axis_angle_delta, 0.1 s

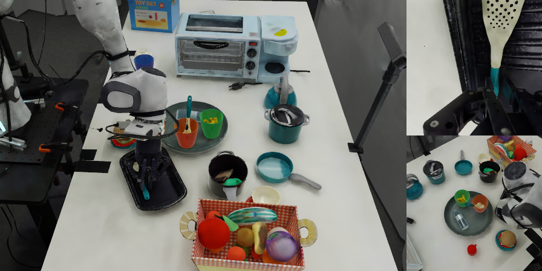R 482 -241 21, -10 -39 -92, 91 33 -24, 21. Camera 666 -1040 975, -1 73 -68, 100 2 1

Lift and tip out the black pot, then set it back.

position: -0.1 0.1 0.2; rotation: 0.80 -0.59 0.12 0.2; gripper: 2.2
